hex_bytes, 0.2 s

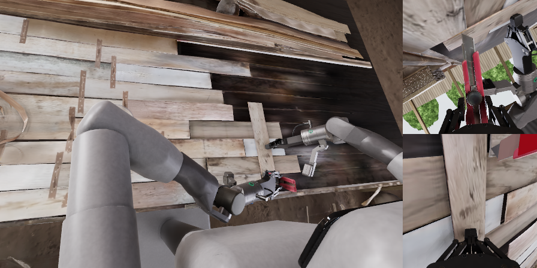R 488 689 226, -57 82 -5, -81 -57 -8, 0. L 449 592 76, 90 37 24, -9 -39 92, 33. Camera 701, 27 90 33, 96 -29 0

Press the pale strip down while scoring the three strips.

80383779F82180B7FAFFF7A88307A0800800800C09
